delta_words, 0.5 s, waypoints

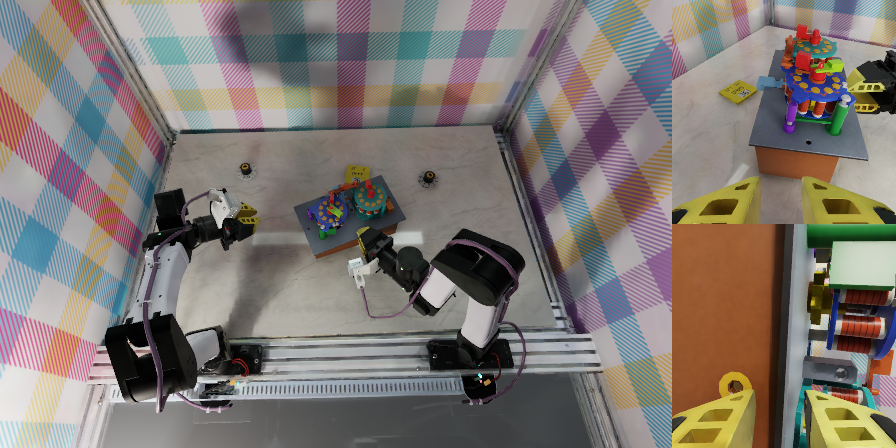R 61 863 455, -64 14 76, -12 -99 9, 25. L -199 747 445, 83 31 46, 49 -1 -87, 19. Camera 959, -1 87 49, 100 1 0

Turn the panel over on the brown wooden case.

R right 0 tipnear 1 close 25 L right 0 close 1
